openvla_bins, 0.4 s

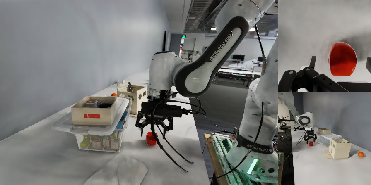R 56 187 584, -9 95 29, -100 -10 2, 87. Camera 379, 8 -95 -30

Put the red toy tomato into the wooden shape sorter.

128 128 128 128 127 127 99
